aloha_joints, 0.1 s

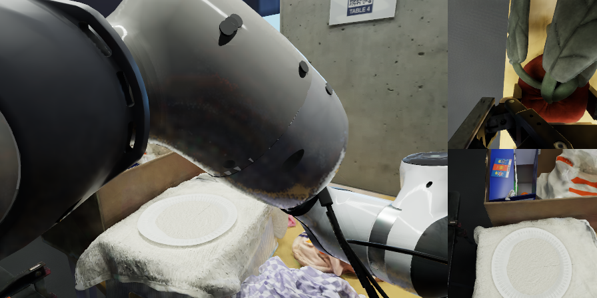R joints -42 78 3 -53 -18 144 -28, 614 -541 38, 10 -25 -96, 2 97 -25, 67. Camera 173 -404 481, 81 52 -27, 53 -85 -4
[-0.733, 1.356, 0.054, -0.926, -0.309, 2.513, -0.490, 0.76]

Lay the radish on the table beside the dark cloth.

[-0.730, 1.385, 0.057, -0.877, -0.304, 2.494, -0.505, 1.00]
